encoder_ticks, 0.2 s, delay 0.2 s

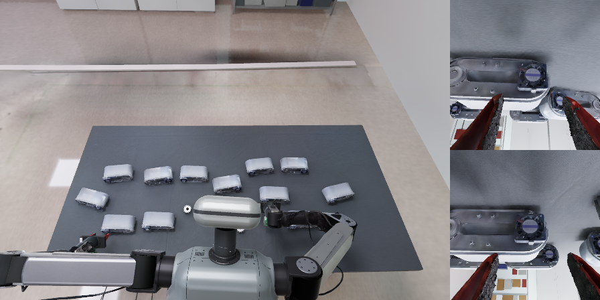R joints 7 134 -41 -75 -92 -90, 398 -204 85, 62 2 -78, -5 100 -1, 59. L joints 30 71 -55 140 27 41, 192 574 82, 61 3 -79, -5 100 0, 59. Camera -129 7 1303, 57 1 -82, 5 -100 2
2127,3567,1582,1199,1001,1024,59,2384,2859,1426,3637,2359,2510,59

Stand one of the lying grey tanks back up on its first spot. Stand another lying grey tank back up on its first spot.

2123,3571,1580,1197,999,1022,58,2384,2860,1424,3635,2360,2512,58
